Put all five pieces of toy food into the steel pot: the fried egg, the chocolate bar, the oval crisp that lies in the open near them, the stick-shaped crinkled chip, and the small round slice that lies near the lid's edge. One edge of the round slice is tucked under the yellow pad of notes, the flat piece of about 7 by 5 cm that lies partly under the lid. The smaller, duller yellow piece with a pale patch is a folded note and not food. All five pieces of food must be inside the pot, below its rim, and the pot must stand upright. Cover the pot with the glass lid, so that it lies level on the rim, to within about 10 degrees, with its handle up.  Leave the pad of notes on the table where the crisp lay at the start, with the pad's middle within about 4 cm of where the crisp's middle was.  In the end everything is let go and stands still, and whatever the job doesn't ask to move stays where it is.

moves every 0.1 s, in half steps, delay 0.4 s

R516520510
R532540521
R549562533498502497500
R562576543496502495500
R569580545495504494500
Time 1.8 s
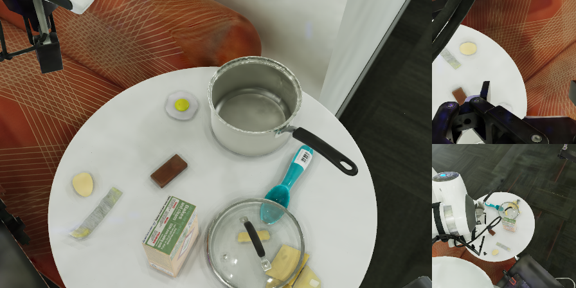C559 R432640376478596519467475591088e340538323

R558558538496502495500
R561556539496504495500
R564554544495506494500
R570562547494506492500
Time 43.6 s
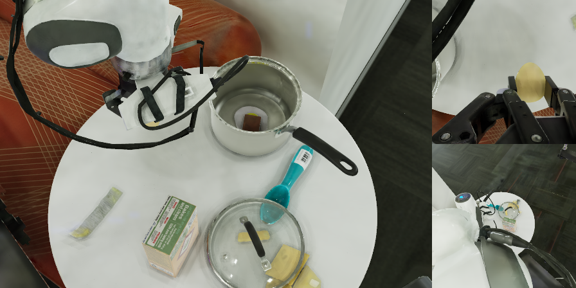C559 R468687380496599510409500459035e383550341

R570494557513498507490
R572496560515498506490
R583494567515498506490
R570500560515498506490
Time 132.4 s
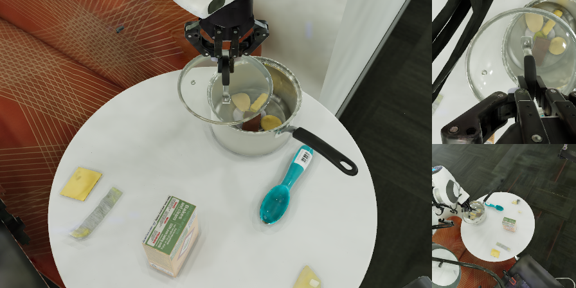C559 R499672392499600495600501503015e388567373

R540498519510496500490
R538496519512496499490
R538496519512496499490
R536496517512496499490
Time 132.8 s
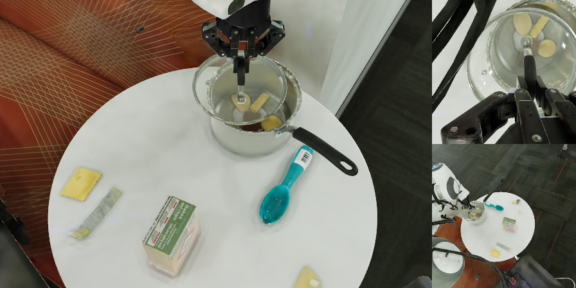C559 R505674393499600495600501503015e393572374

R531496517512496499490
R525494516512496499490
R521492514512496499490
R517490515512496499490
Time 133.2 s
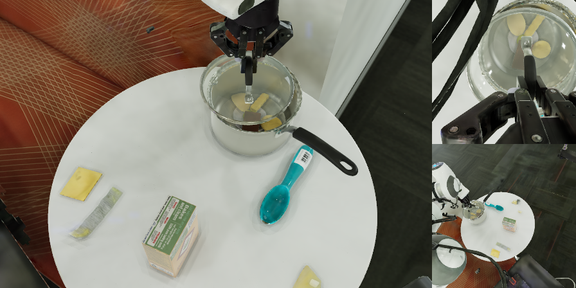C559 R509675394499600495600501503015e395576374

R517490515512496499490
R514492512510498500490
R509494505506498501490
R504498502
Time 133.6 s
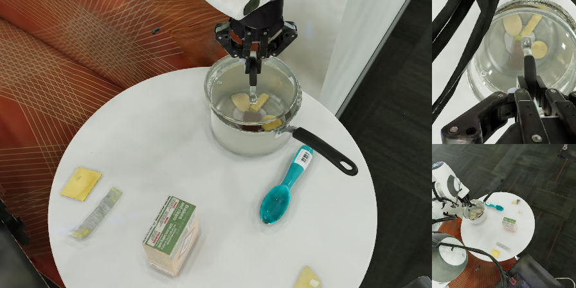C559 R510675394500600495600501503015e396577374

hold
R500502503
R497504502
hold
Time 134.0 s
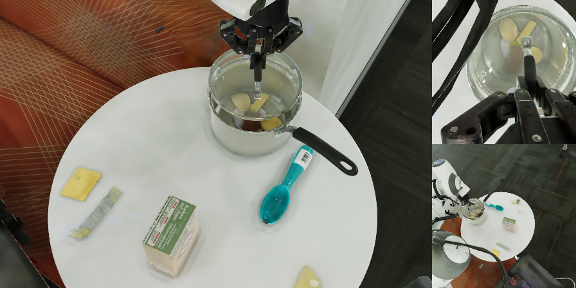C559 R512674395500600499600500505015e398577373

hold
hold
hold
hold
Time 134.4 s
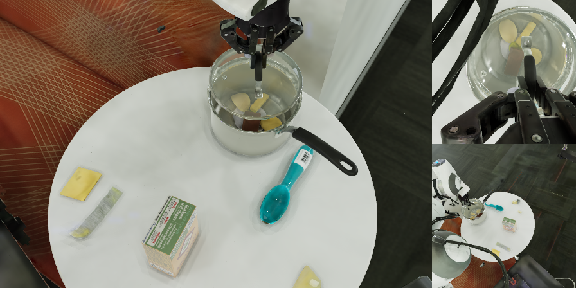C559 R512674396499600500600501505015e398578373

R499514498
R499528498
R499536498
R504540499
R508538501
R511530501
R514524502503500495490
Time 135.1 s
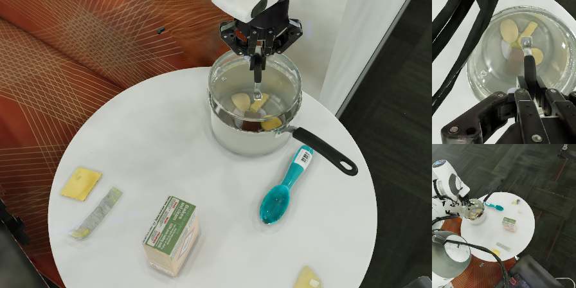C559 R511676395498600499600502505015e398579373

R514522502502500493490
R514518502503500495490
R511518501503500495490
R508520501
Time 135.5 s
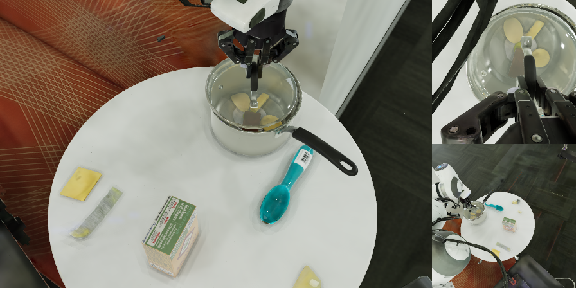C559 R511681395497600498600503505015e399581374

R508520501
R507518499
R506516498
R504514499
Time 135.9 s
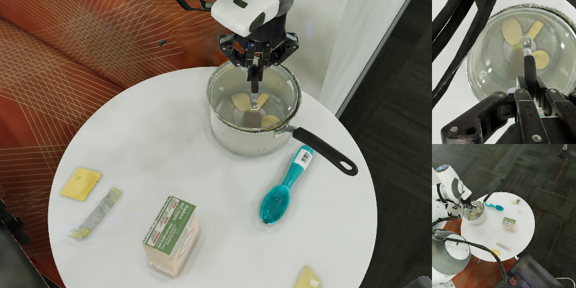C559 R511683396498600499600502504015e400582374

R504514499
R504514499
R503510498
hold
hold
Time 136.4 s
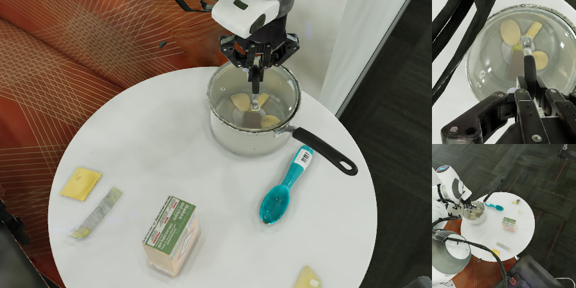C559 R512683396498600499600502504015e400582374

hold
R498500497
R496500498
R496500498
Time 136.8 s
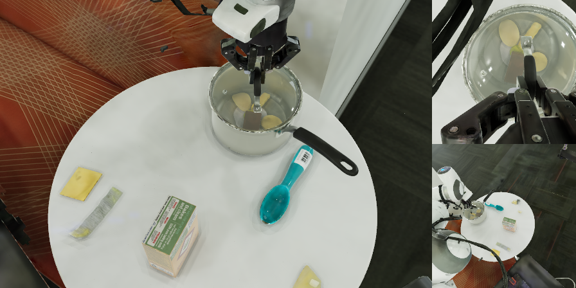C559 R512685396500600500600500505015e400582374

R496500498
R496500498
R496500498
R496500498
R496500498498500501540
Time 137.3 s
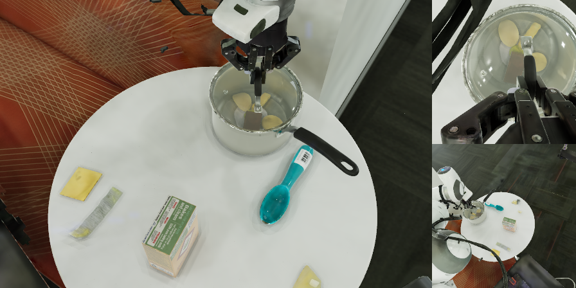C559 R513685396500600500600500505015e400582374

R496498498498500501540
R496496498498500501540
R497488500498500501535
R498462501500500500527
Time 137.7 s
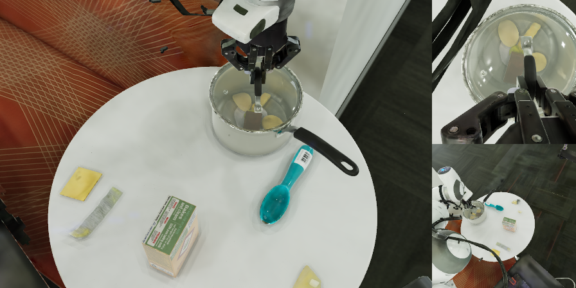C559 R513685396500600500600500505015e400582374

R498436501500500500518
R488400497498500501509
R475370491
R454356483
